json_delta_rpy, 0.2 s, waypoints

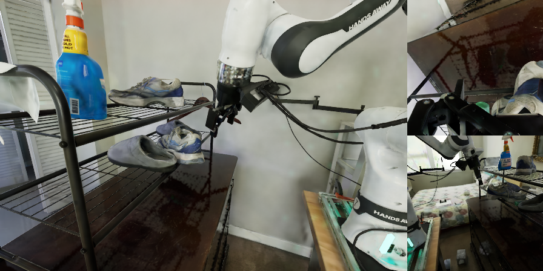R 464 46 269, 21 -39 -90, 33 89 -31, 88. Camera 324 578 404, 34 -90 -28, -93 -37 4

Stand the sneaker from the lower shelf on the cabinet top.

{"arm": {"position": {"x": 48.7, "y": 32.5, "z": 3.1}, "rotation": {"roll": 3.9, "pitch": -24.1, "yaw": -5.2}}}
